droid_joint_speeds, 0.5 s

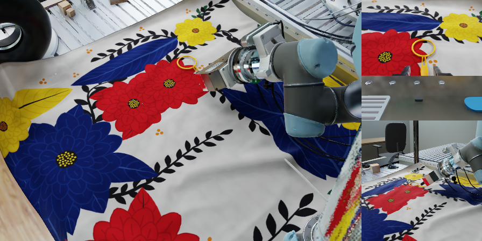R joints -34 -76 138 -195 -63 -25, 600 -88 35, 76 5 -64, 6 -100 0, 40. Camera 129 401 708, 45 -39 -80, -63 -77 2

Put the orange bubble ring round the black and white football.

[0.01, 0.08, -0.01, -0.07, -0.01, 0.01, 0.63]
